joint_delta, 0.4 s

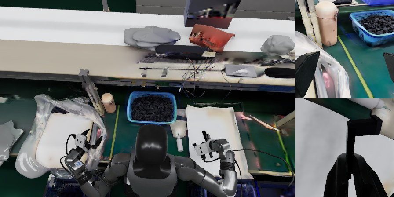R joints 31 -64 -40 -17 -1 -34 77, 150 -277 110, 22 26 -94, 87 38 31, 7. L joints 28 33 73 -23 -40 36 -70, 153 311 172, 89 -38 -26, -38 -92 7, 82. Camera -145 21 1074, 51 2 -86, 7 -100 2

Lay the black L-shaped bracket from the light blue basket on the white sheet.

R600488429550392404477493
